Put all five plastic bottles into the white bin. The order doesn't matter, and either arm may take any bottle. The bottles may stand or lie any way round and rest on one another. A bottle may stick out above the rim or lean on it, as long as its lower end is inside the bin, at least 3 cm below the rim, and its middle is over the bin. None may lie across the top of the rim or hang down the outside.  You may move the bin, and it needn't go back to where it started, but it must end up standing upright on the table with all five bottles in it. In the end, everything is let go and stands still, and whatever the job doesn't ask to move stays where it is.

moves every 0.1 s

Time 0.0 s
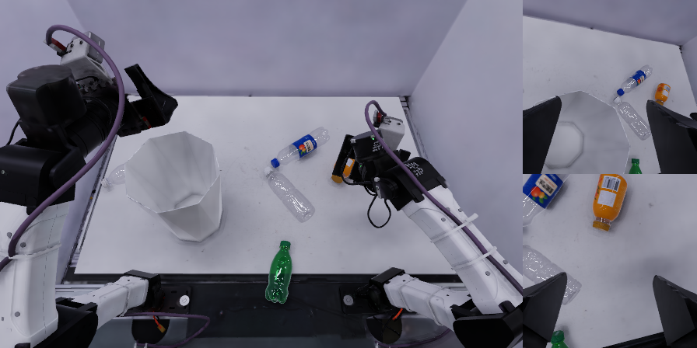C559 R564659348520568570595504469094 L449603351525531592591461488093

R507498499499499500500 L506503499500503504500
R515496498497497500500 L513507497500507508500
R525494496495495499500 L520512496500511513500
R530490494495493499500 L525516495499514517500
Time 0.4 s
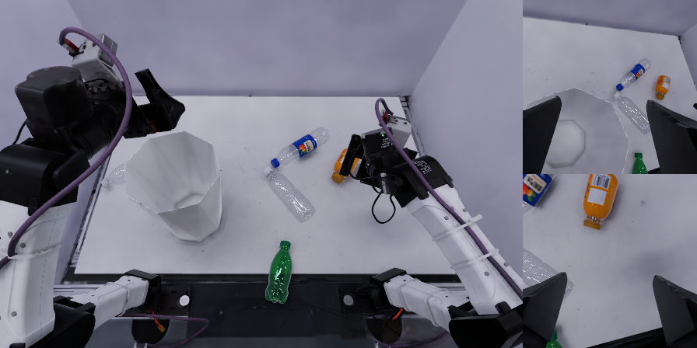C559 R569660348521572567595502468094 L453604349531532589592466481093

R531485492495490500500 L525520496499515521500
R530482492495487500500 L525521496500516522500
R529480493496486500500 L525521496501516523500
R527480493497485500500 L524519495502516523500
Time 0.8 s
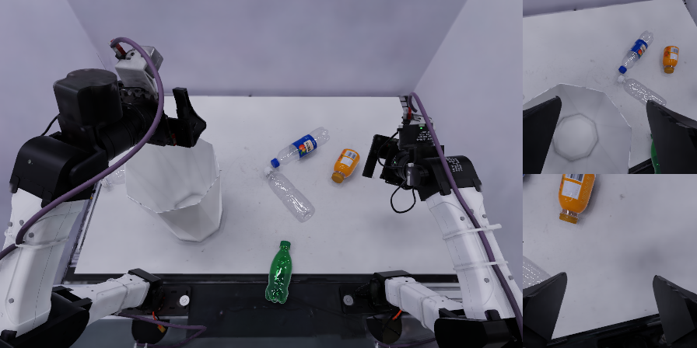C559 R582658345518577561596500472094 L463610347541540582591483463093

R523482493497485500500 L525521495502516523500
R520483494498485500500 L524522495502516524500
R509486498500487500500 L524522495502516523500
R501490501501490500500 L523521494503516523500
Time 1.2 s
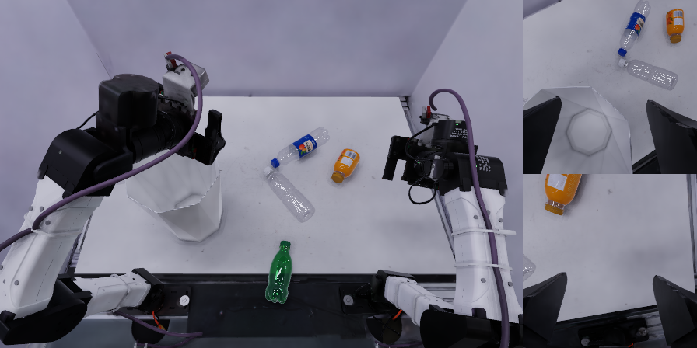C559 R590656342513580559598499479094 L473618344547550573584501446093

R495491503501492500500 L523521494503516523500
R495490504502495500500 L524520494504516523500
R497490505503497500500 L524520494504516522500
R498489505504497500500 L524519494504517522500
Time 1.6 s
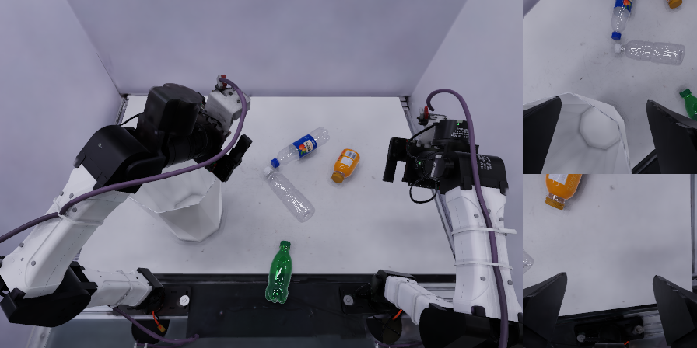C559 R589656342511580559599499483094 L483626341548560564570518431093

R498489505504498500500 L523517493504517521500
R498492504503499500500 L523516493505517521500
R499496503 L524516492505517521500
L524516492506517520500
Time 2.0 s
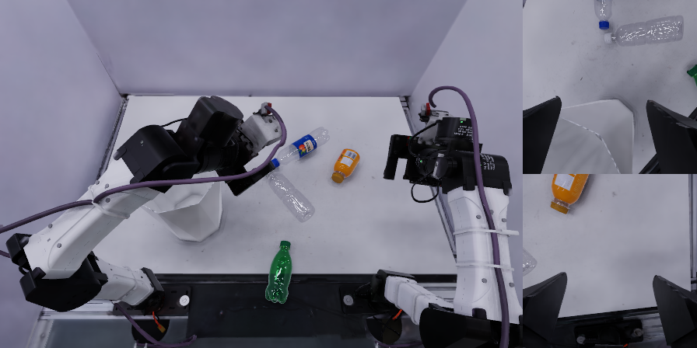C559 R589654343510579561599500485094 L492634338546569555550531419093

L523517492505517520500
L522519493505517520500
L522519492505517520500
L522520492505517520500
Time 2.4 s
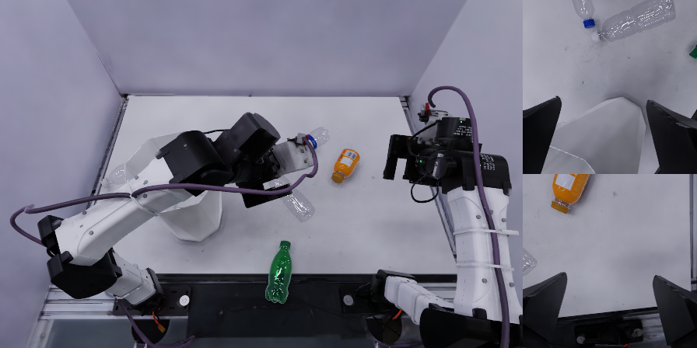C559 R588654343509579561599500485094 L500643334541578548527540412093

L522521491505518520500
L522521492505518520500
L521522493505518520500
L522523493505518520500
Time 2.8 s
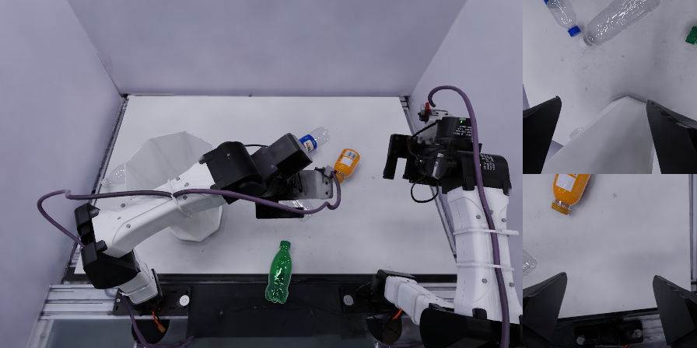C559 R588654343509578561599500485094 L508653330534584542501544410093

L521524493505518520500
L521524493505519520500
L520525495505519520500
L520525496505519520500
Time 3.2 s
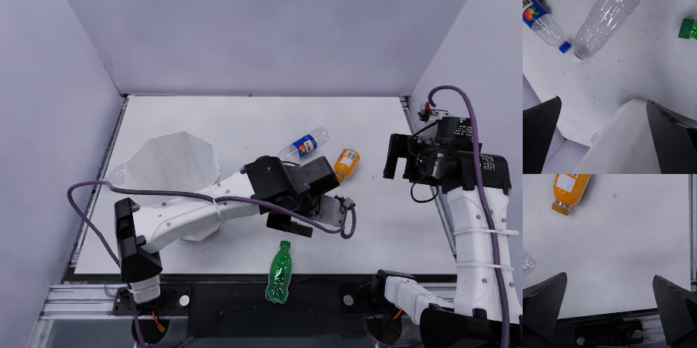C559 R588654343510578562599500485094 L515662327526589538479543412093

L519526499504519521500
L519527501503519521500
L517528505502520521500
L515530508502520521500
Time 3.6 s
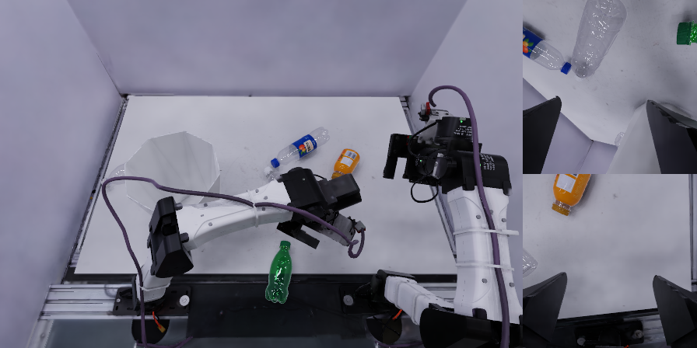C559 R588654343510578562599500485094 L523674327514593534453537420093

L512530513501520521500
L511528517500519519500
L505517514500515515500
L501513515499513513500
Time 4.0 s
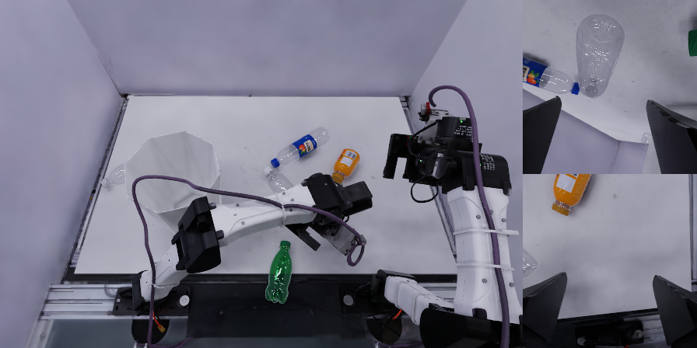C559 R588654343509578562599500485094 L528685330505595532435527429093

L497509516499511511500
L498508519499509510500
L496511517498508510500
L496511513498507509500
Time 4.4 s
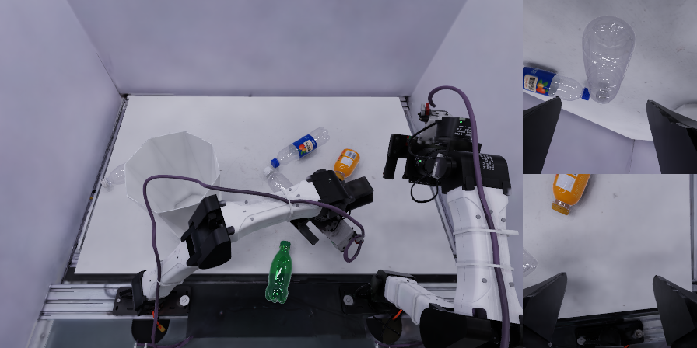C559 R588654343509578561599500485094 L530687335502595531428523434093

L494508509498506508500
L494505508498505507500
L495504508498504506500
L495504508498504505500
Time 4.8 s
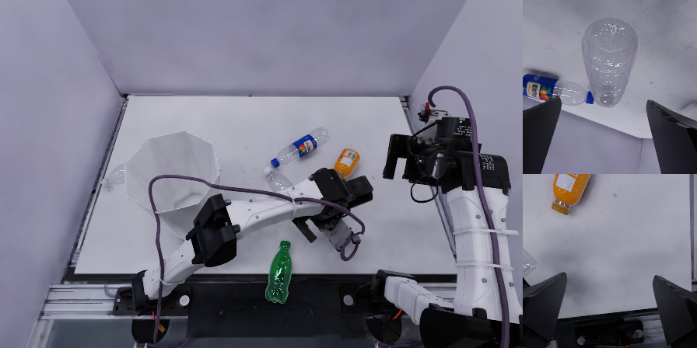C559 R588654343509578561599500485094 L530690337499595530424519438093

L494506508497504506500
L493504506497503505500
L494503504498502505500
L493501502498501504500
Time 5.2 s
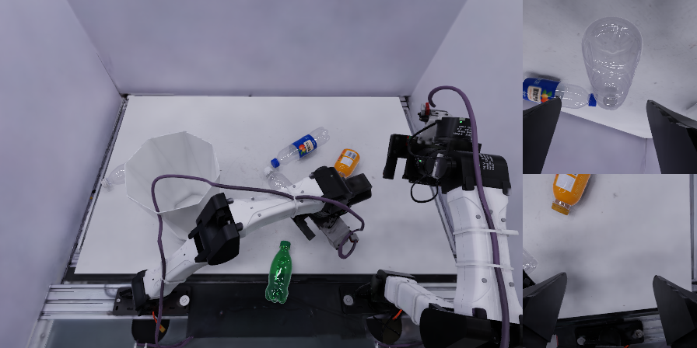C559 R588654343509578561599500485094 L530692339498595530422517440093

L493500501498501503500
L494499501498501503500
L494499501498501503500
L494499501499500503500
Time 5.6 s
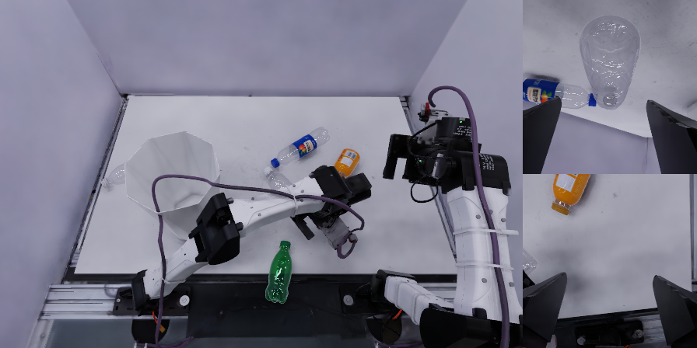C559 R588654343509578561599500485094 L530692339497596529421516441093

L495500500
L497501500
L499502499
L500501500
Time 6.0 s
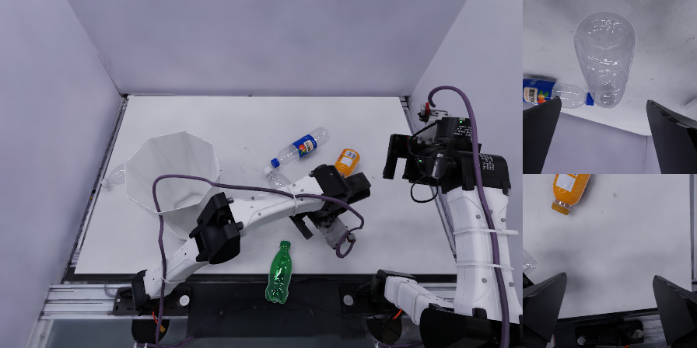C559 R588654343509578561599500485094 L529692339495596528421514440093

hold
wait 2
L500506500504499503500
L499513500508498506500
L501525501513498510500
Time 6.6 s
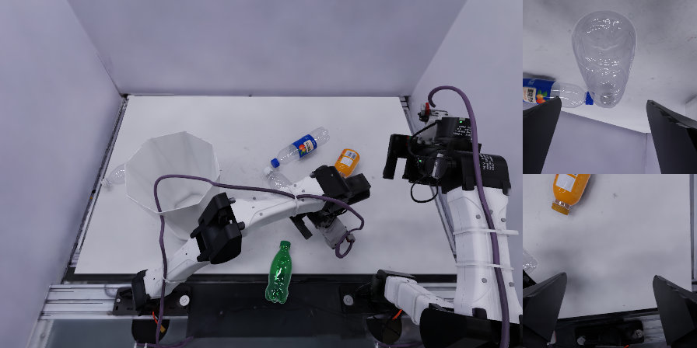C559 R588654343509579561599500485094 L528693340493595529421513440093

L504532501515497510500
L504528498514498509500
L504525499510498505500
L502518502508498502500
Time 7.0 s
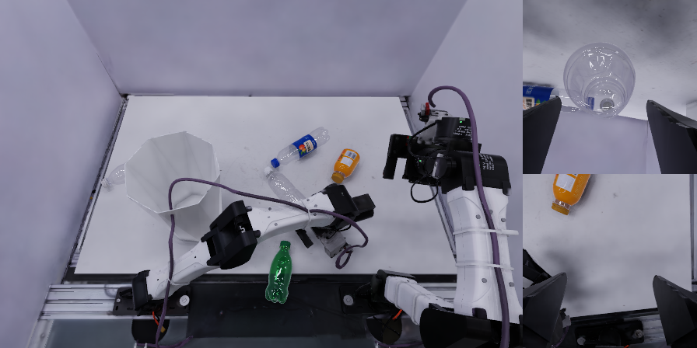C559 R588654343509579561599500485094 L530702339484591539419511442093

L502515504506498500500
L502516504505498500500
L501515503504498500500
L501515502504498500500
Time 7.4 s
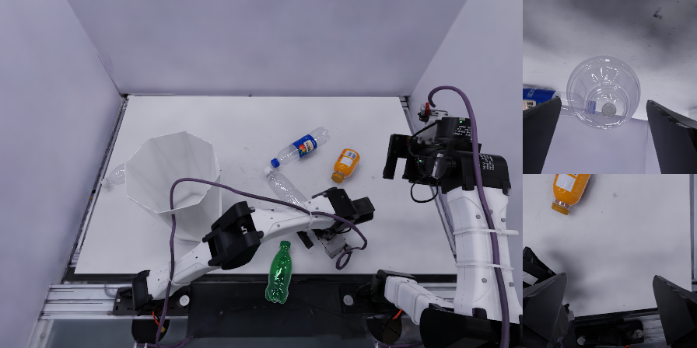C559 R588654343509579561599500485094 L530705340484590541420512442093

L500514501503498500500
L500514501503498500500
L500514501503499501500
L499514501503499501500
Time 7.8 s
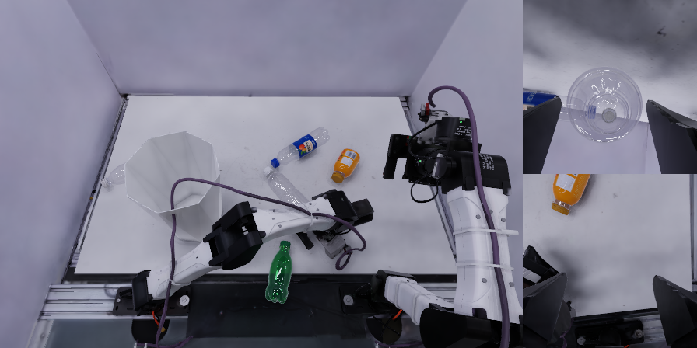C559 R588654343509579561599500485094 L531708340485590541420513442093

L499511501503499501500
L498508500503499501500
L498505501503499501500
L498505500503499501500
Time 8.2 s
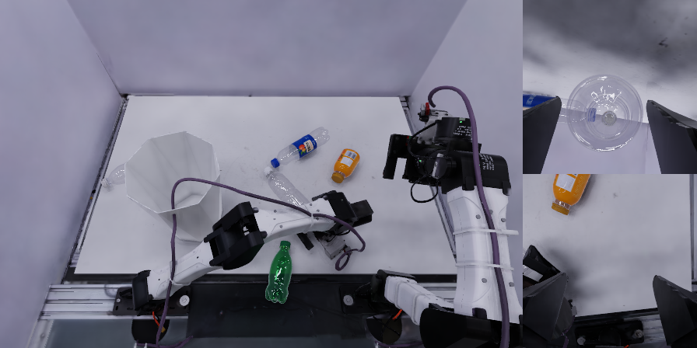C559 R588654343509579561599500485094 L531709340485590542420513442093

L498504500
L498504500
L498504499
L499503499
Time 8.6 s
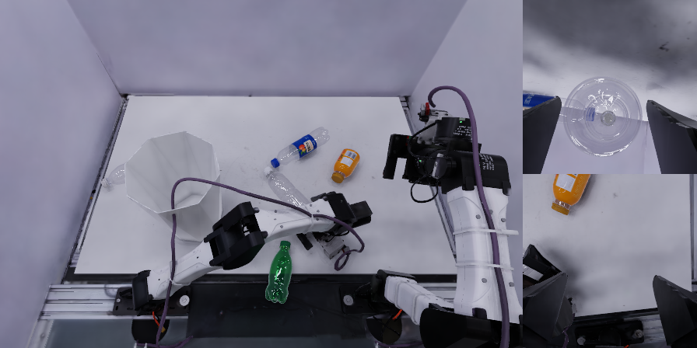C559 R588654343509579561599500485094 L530710341483589543420513441093

hold
hold
hold
hold
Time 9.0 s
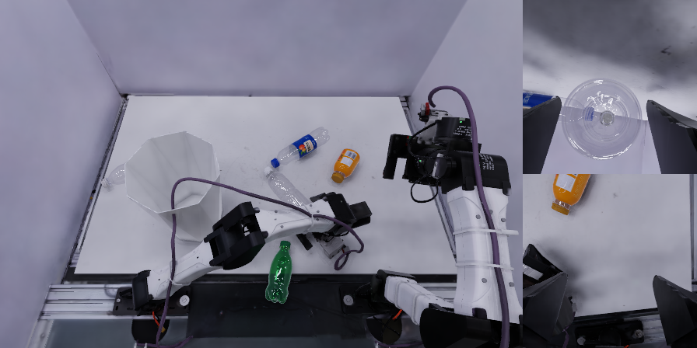C559 R588654343509579561599500485094 L530711341483588544421514441093

hold
L500500499499500500460
L500500499499500500460
L500500500499500500460
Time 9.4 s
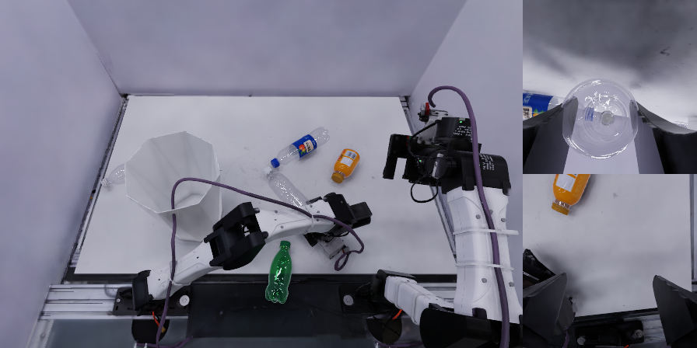C559 R588654343509579561599500485094 L530711341483588544421514441058

L500500500499500500460
L500500500499500500460
L500500500499500500460
L500500500499500500460
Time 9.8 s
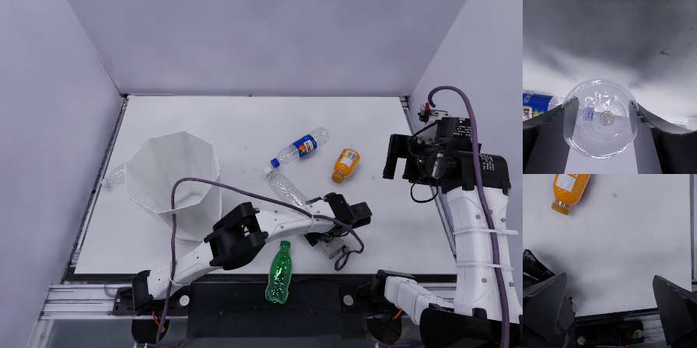C559 R588654343509579561599500485094 L530711341483588544421514441056

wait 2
L498486499
L495473498
L495460493500500497490
L496450488501500493490
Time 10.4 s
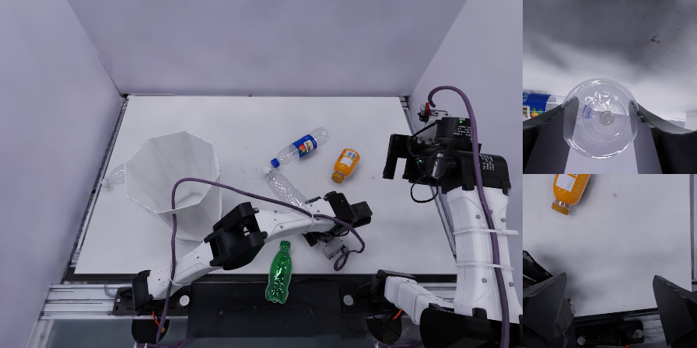C559 R588654343509579561599500485094 L529709340481589543420512441056

L498442485502499489490
R495503498498500501468 L497432482502499485490
R490507496496500501468 L496431481502499483490
R486510494494500502478 L494437481501498483490
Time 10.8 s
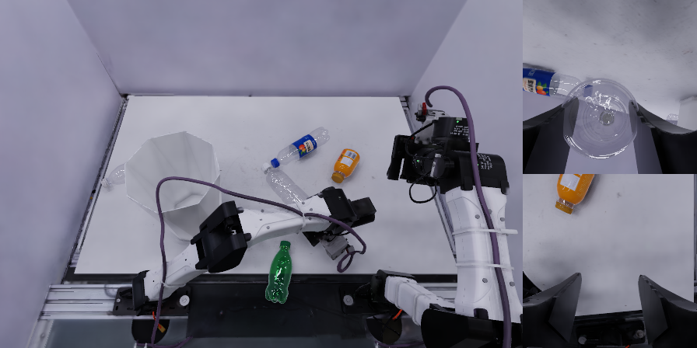C559 R586654343507579561599501487063 L528694335490590543422520441056

R484514491491502502500 L492440486500498482490
R484517489489504502500 L492442490500497481490
R483517488488504502500 L490444492499498480490
R483518487487505501500 L490443497499498479490
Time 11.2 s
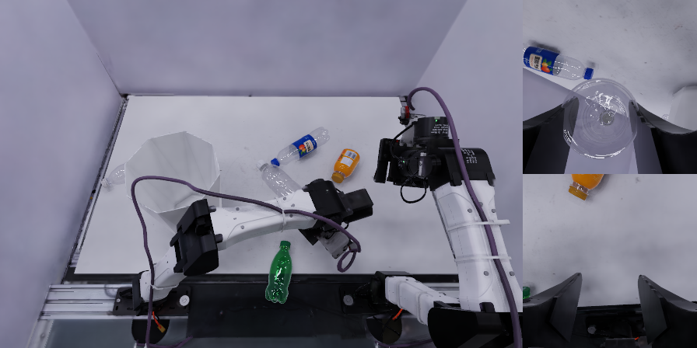C559 R578658342503584554599504489062 L526680332501591542426529439056

R484518486487505501500 L489442501498498478490
R484517486487505500500 L490443506498497478490
R484517486488505500500 L487445511498497478490
R484517485488506500500 L486446512497497478490
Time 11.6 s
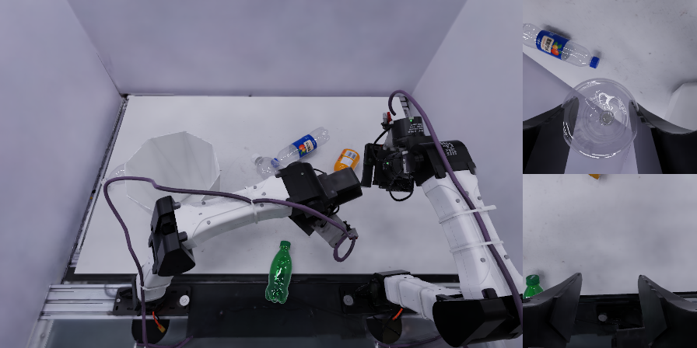C559 R571663339500590544599505490062 L522666333515590540434539436056

R484516485488506500500 L487446511497498477490
R484516485487506499500 L487444511498499477490
R484517485487505499500 L488442511498500476490
R484516486488505499500 L489441511499500476490
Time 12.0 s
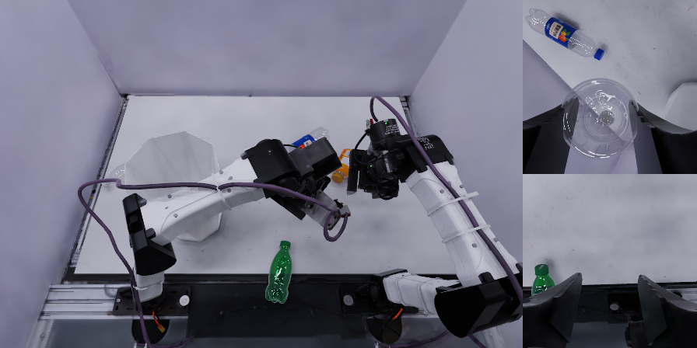C559 R564668337498594535599506489062 L517656336526589537442545432056

R485515486489505499500 L489438511500501475490
R484515485488505498500 L487436511500501475490
R484515484488505498500 L486437509501501475490
R483515484487505498500 L484436508501501475490
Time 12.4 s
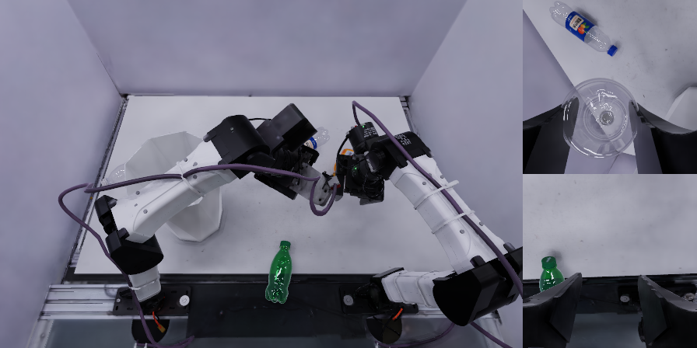C559 R556672334498597524599505487062 L512642341542584535456553428056

R483514484488505499500 L482437506501501475490
R482513484488504499500 L483437505501501475490
R480513483488504500500 L481437504502501475490
R480513482488504500500 L479438501502501475490
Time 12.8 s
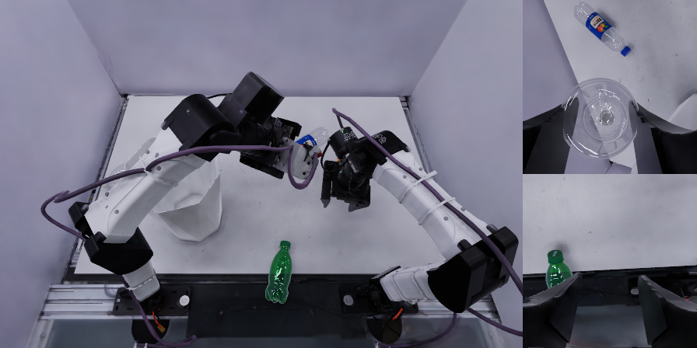C559 R550676331498599516599504486062 L507631345554577536467558426056

R480512483488504500500 L478440499502501476490
R480512482487504500500 L476439497502500475490
R479512482487504500500 L475438495502499474490
R480511482487504500500 L475441493501499474490
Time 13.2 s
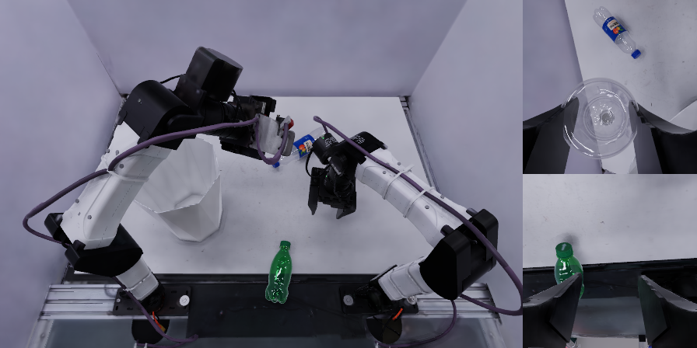C559 R541682327497600505599503484062 L498618347566566537482562423056

R478510482488504500500 L473441491501498474490
R476509482488504500500 L472441489501498474490
R478508484489503500500 L476447487502498476490
R475509484488504500500 L474448485502498476490
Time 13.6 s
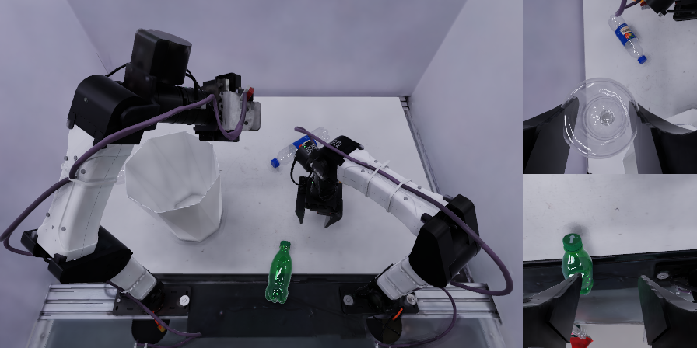C559 R535686323498600495599502484062 L489609348573555540497561421056

R471509485488504501500 L473450483501498476490
R465509484487504502500 L469453483500496476490
R463508485488504502500 L470457482499496477490
R472503490491504502500 L481466483501498481490
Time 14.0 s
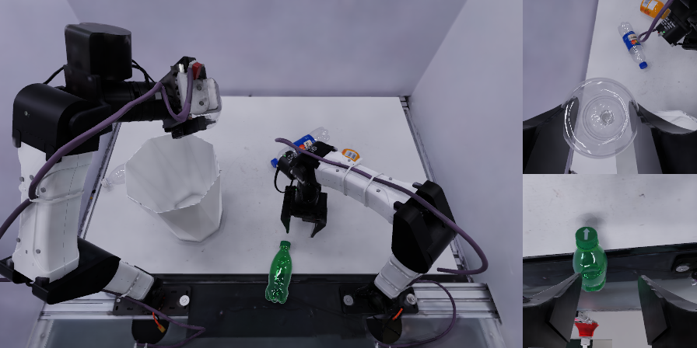C559 R525692317498598482599499483062 L477599344578542546517556419056

R478500492493504502500 L485472483500499483490
R483498494495504502500 L488478484500500485490
R485498494495504501500 L486479487500499486490
R486498495495503501500 L487480488501499488490
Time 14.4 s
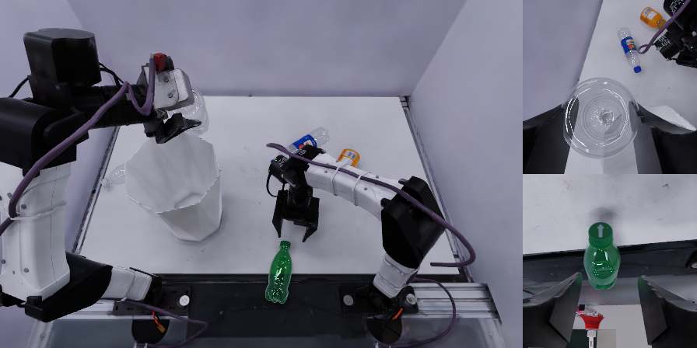C559 R520694315496597477598499481062 L471596341580537548527549417056

R490496497496502500500 L491480488502500489490
R494494499 L493482488503501490490
R496493500 L495485489502501491490
R498493500 L495485490503501492490
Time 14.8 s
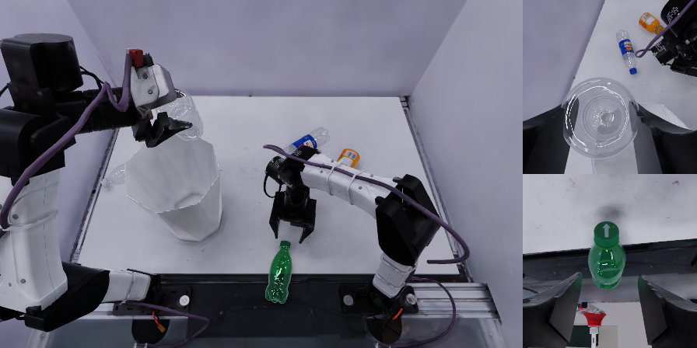C559 R518695315496597475598499480062 L467595339580534549533544416056

R498493500 L496484491504501493490
R499493500 L495486491504501493490
R500494498 L496487492504501494490
R502496497 L499487493505501495490
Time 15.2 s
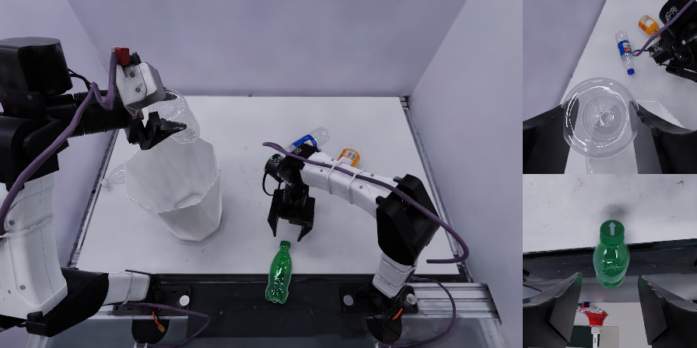C559 R517693316494597476598501479062 L465595338580532550536541416056

R503498496 L502486494506502496490
R503499497 L503487495506502496490
R502500498 L503487496506503497490
L503487496507503497490
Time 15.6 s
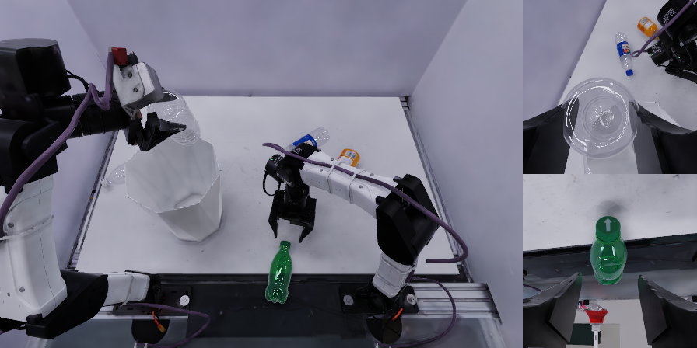C559 R518693315496597474598499479062 L465595337581531550537540416056

L502487496507502497490
L501489498506501498490
L500493500503500499490
L500497502
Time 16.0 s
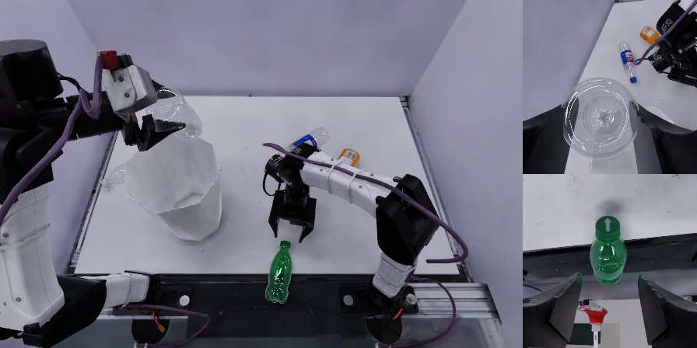C559 R518693315496597474598499479062 L466591335583526550536544418056

L499501504
L499501503
L499500502
hold
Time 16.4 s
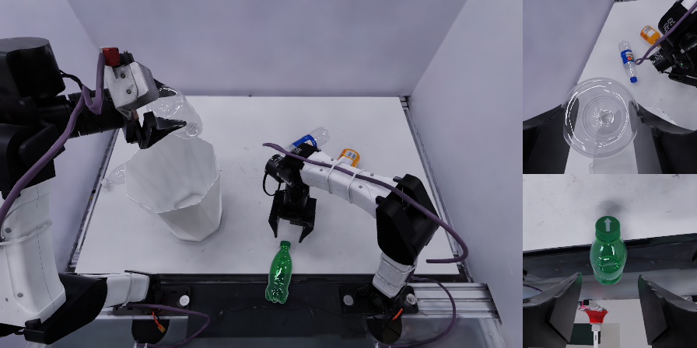C559 R518693315496597474598499479062 L466591336582526550536544418056

hold
hold
hold
hold
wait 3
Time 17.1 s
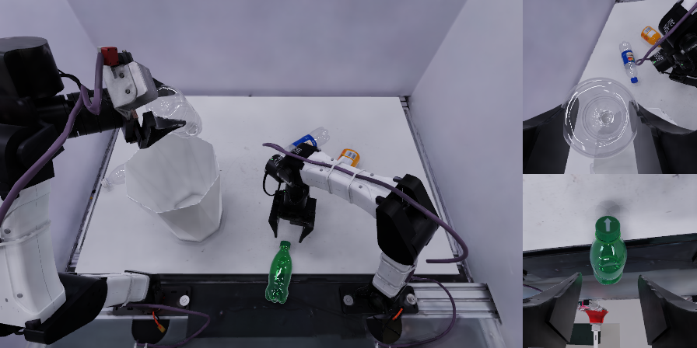C559 R518693315496597474598499479062 L466591336582526550536544418056

hold
hold
hold
hold
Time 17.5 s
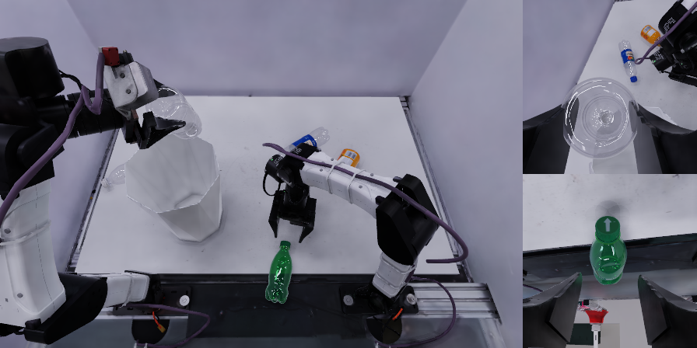C559 R518693315496597474598499479062 L466591336582527551537543418056

hold
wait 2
L500508500498501500505
L500517500496501501500
L500531501492502502500
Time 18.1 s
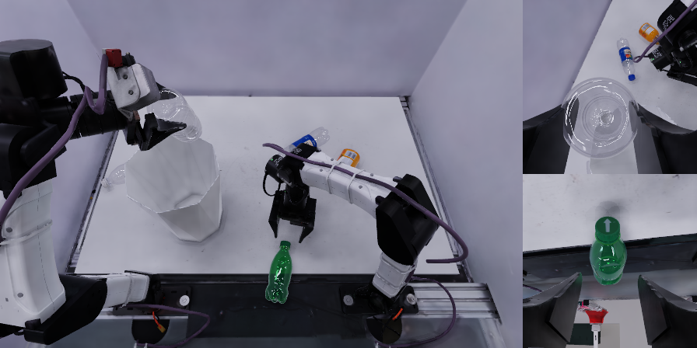C559 R518693315496597474598499479062 L466594337582529550536541416056

L499539501491502502500
L498542501491503502500
L498543501492503502500
L499540501494504501500
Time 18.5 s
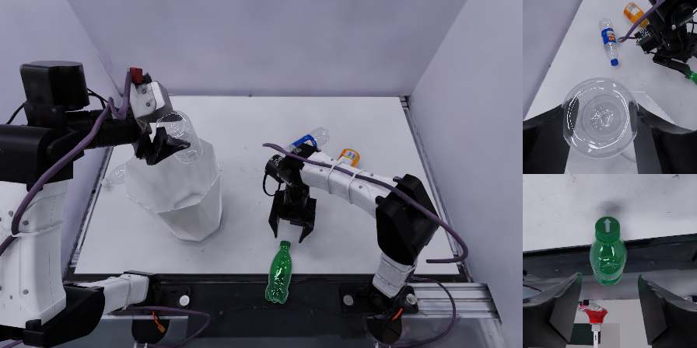C559 R518693315496597474598499479062 L464609337580539545536528411056

L500540501495505501500
L500539501495505500500
L500538501495505500500
L501539500495506500500
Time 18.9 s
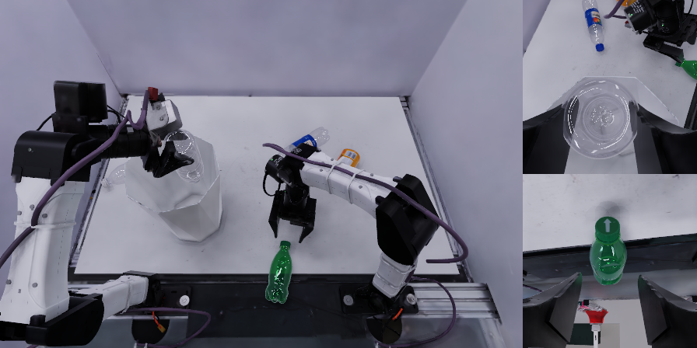C559 R518693315496597474598499479062 L463623337580546539535519408056

L501539500495506500500
L501540499496506499500
L501540499496505499500
R499506499495500501500 L501539498496505498500
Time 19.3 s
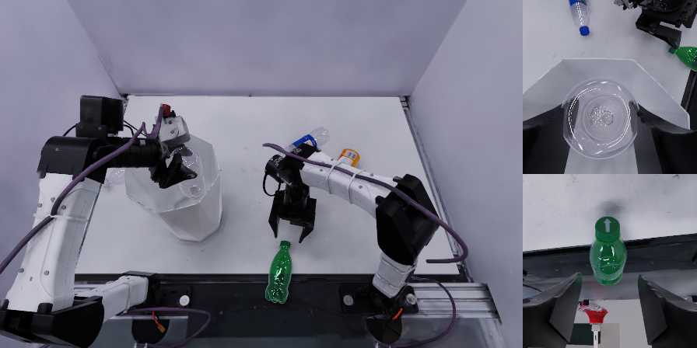C559 R518693315496596474598499479062 L463638337579552533533509406056

R498512497490500502500 L501538498496505498500
R497525495485501503500 L501539498496505497500
R497535493481500504500 L502538497496505497500
R498532496484501503500 L503525497498505497500
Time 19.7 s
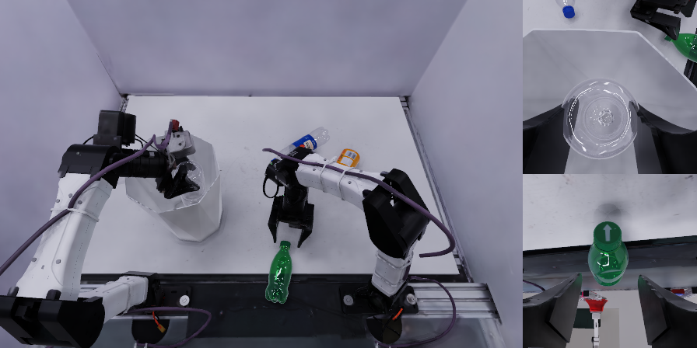C559 R517698312494593465598498480062 L462650337579555528532501405056

R497527499489501504500 L503520497499505497500
R496521501495501504500 L503518497500505496500
R497521501496501503500 L503522496498504496500
R499521501497501501500 L503521496498504497500
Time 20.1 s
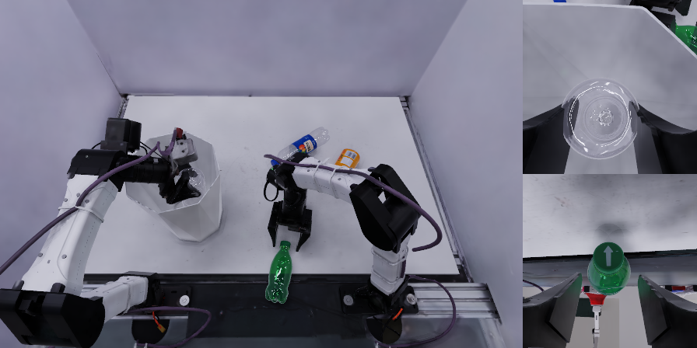C559 R517705311492590458598499479062 L461658336579557524531498405056

R499519502497501501500 L504515497499504496500
R500516502 L504512497499504496500
R500513502 L504512497499504496500
R501513502 L504512496498504496500
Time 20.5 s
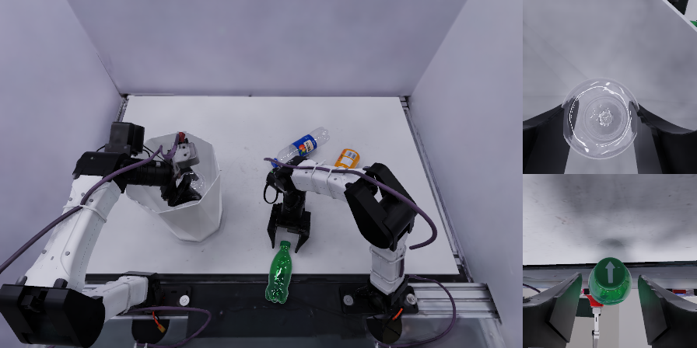C559 R516708311491590458598500480062 L461661336579557523530497405056

R501513502497501500500 L504512496499504496500
R502513501497501499500 L504512495498503496500
R502511501497501499500 L504509496499503496500
R502508501497501499500 L504506496499503496500
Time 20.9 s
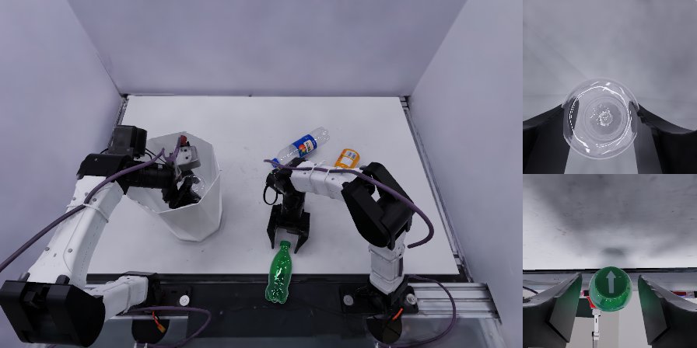C559 R516710312491590458598500480062 L461664335579558522530495405056

R502507501497501499500 L504503497500503496500
R502506501497501499500 L504503496500503496500
R503506500497501499500 L504503496500503496500
R503506500497501499500 L504503496499503496500
